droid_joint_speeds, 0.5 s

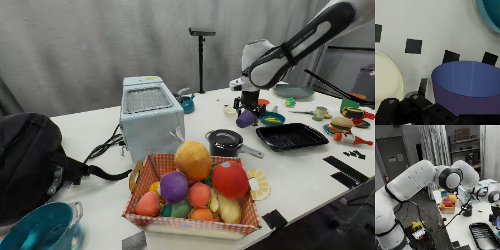R joints -8 64 3 -72 -13 136 -86, 722 -100 20, -2 -12 -99, -100 2 2, 88. Camera 398 525 403, 67 -52 -53, -63 -78 -3

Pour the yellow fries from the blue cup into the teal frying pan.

[0.51, 0.21, -0.43, 0.19, -0.34, -0.22, 0.54, 0.00]
